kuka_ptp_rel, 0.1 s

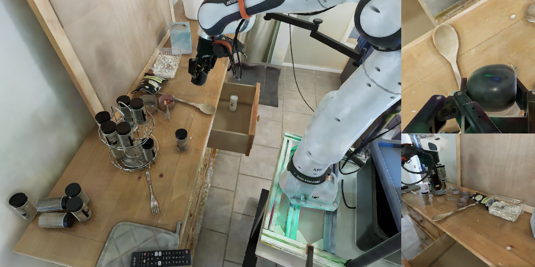R joints -9 -14 -14 -136 14 127 -10, 460 -144 469, 15 20 -97, 32 92 24, 56. Camera 169 579 1074, 24 -60 -77, -93 -37 0

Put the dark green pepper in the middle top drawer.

PTP_REL {A1 -0.88, A2 0.85, A3 -2.61, A4 -0.88, A5 -0.36, A6 0.67, A7 4.47}
GRIP(16.7)
